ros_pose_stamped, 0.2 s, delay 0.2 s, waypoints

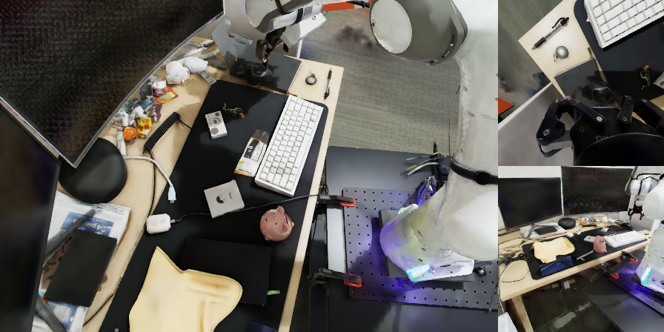R 358 -540 100, -1 -2 -100, 70 71 -1, 88. Camera 396 226 839, 3 -46 -89, -100 -6 0
pose: {position: {x: 0.3579, y: -0.5404, z: 0.0997}, orientation: {x: 0.378, y: 0.926, z: -0.008, w: 0.000}}
gripper: {position: 0.0879}

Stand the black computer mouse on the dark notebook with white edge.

pose: {position: {x: 0.4037, y: -0.5437, z: 0.0965}, orientation: {x: 0.209, y: 0.978, z: 0.000, w: -0.002}}
